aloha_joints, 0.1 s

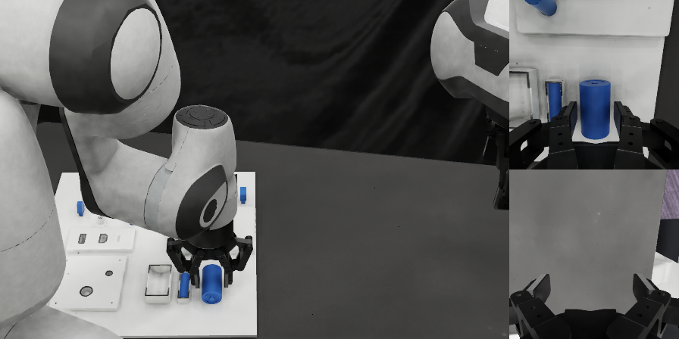R joints 0 -41 0 -152 -1 112 46, 335 -253 315, 2 -2 -100, -100 0 -2, 85. L joints -17 4 -1 -160 0 164 -71, 357 135 42, -1 0 -100, 14 -99 0, 39. Camera -340 -7 908, 74 8 -67, 10 -99 0
[-0.299, 0.076, -0.017, -2.794, 0.003, 2.864, -1.239, 0.46, -0.006, -0.717, 0.003, -2.659, -0.014, 1.962, 0.794, 1.00]

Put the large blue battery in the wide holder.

[-0.300, 0.071, -0.018, -2.801, 0.005, 2.868, -1.249, 0.00, -0.006, -0.717, 0.003, -2.659, -0.014, 1.962, 0.794, 1.00]
